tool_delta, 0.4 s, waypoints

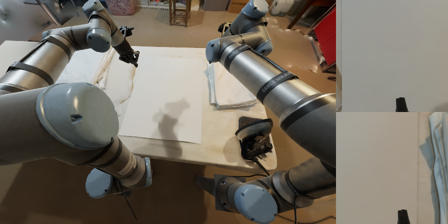R 226 541 574, -22 95 24, 96 25 -11, 1. L -216 540 566, 26 96 6, 96 -25 -11, 0. Camera 769, -4 91 42, 100 5 0

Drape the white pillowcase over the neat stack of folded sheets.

R464508540490500499535 L474456534510500502536
